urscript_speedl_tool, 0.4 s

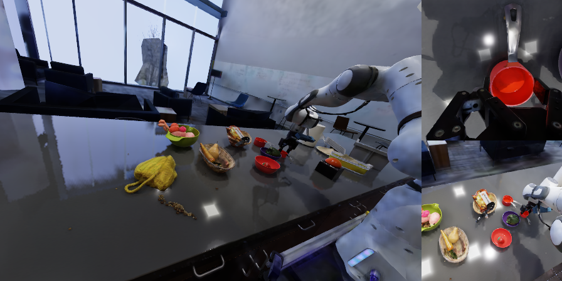R 621 389 959, -9 100 0, -97 -9 -22, 63. Camera 425, 9 40 91, 98 -22 0

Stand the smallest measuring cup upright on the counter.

speedl(in_tool([0.000, -0.002, 0.015, 0.00, 0.00, 0.00]), a=5)
rq_move(167)
